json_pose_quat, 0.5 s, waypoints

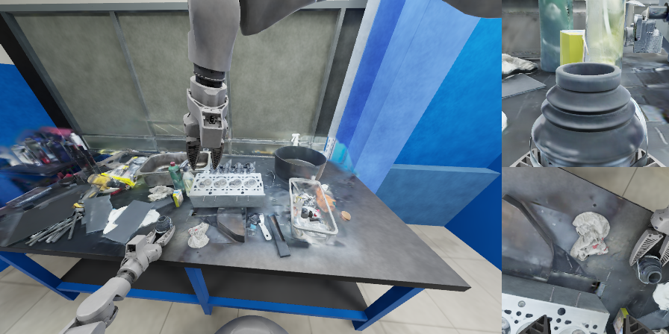R 433 169 447, 25 25 -93, -36 92 15, 52. L 512 453 21, 97 2 -26, 2 -100 0, 67. Base. Camera 51 26 665, 86 -1 -50, 0 -100 2
{"right": {"position": [0.433, 0.169, 0.447], "rotation": [0.148, -0.171, 0.969, 0.105], "gripper": 0.052}, "left": {"position": [0.512, 0.453, 0.021], "rotation": [0.004, -0.794, -0.007, -0.608], "gripper": 0.067}, "base": [0.000, 0.000, 0.000]}

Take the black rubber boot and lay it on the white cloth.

{"right": {"position": [0.434, 0.169, 0.447], "rotation": [0.148, -0.171, 0.968, 0.105]}, "left": {"position": [0.512, 0.451, 0.014], "rotation": [0.001, -0.794, -0.004, -0.608], "gripper": 0.059}}
